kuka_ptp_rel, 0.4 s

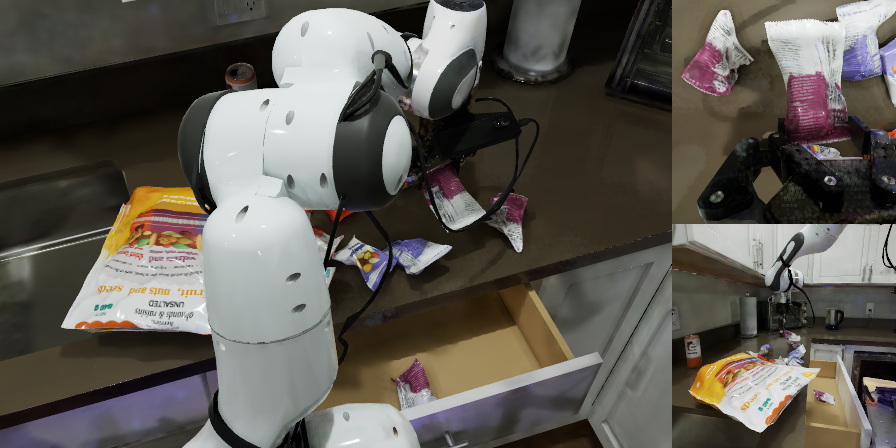R joints 5 24 -34 -110 18 128 -53, 556 -273 110, -1 0 -100, -28 96 0, 66. Camera -316 -5 1047, 64 -7 -76, -12 -99 0

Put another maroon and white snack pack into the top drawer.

PTP_REL {A1 1.37, A2 -4.09, A3 -1.67, A4 -6.00, A5 -1.60, A6 2.81, A7 0.17}
GRIP(25.5)
